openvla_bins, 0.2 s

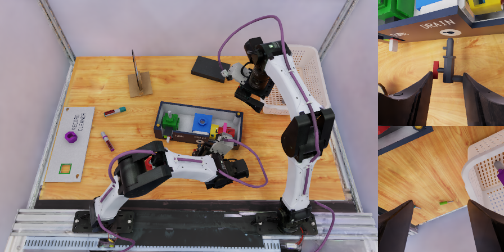R 253 -87 957, 0 39 92, 50 -80 34, 73. L 41 108 1011, -18 -48 86, 87 33 37, 40. Camera 974, 0 -50 -87

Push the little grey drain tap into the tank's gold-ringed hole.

128 129 130 127 129 128 220 128 125 130 128 128 128 0
